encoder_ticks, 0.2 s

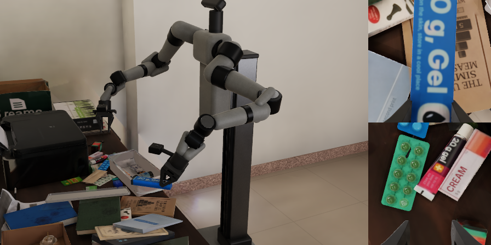R joints -19 47 -32 -112 -7 44 -60, 508 -143 124, 12 40 -91, 96 -29 0, 31. L joints 43 71 48 -118 29 35 -55, 402 435 127, 42 -32 -85, -60 -80 0, 27. Torso joints 697. Base. Camera 780 1713 832, -31 -89 -34, -94 33 0
1835,2579,1688,768,1966,2548,1370,31,2542,2852,2593,705,2378,2441,1422,27,697,0,0,2048

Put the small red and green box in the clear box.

1862,2590,1734,798,1988,2534,1391,62,2542,2852,2593,705,2378,2441,1422,21,697,0,0,2048
